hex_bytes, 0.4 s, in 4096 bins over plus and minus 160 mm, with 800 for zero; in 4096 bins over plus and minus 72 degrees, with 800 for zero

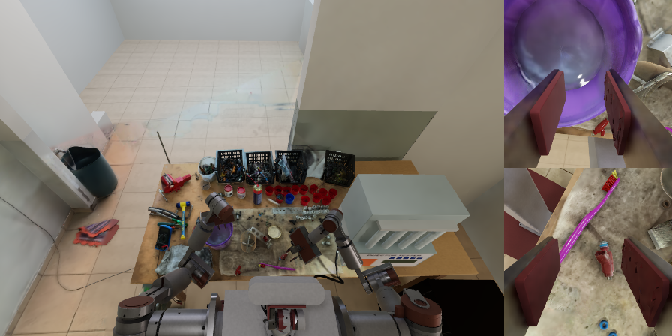R 207 1196 428, -47 88 -12, -44 -11 89, 40. L -142 1135 552, 4 100 8, 98 -6 21, 26. Camera 1323, 1 77 64, 100 -1 0

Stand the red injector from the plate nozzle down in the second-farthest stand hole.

8C677E4CA7F67D98658925DFC508E66E48B6A5A8C4
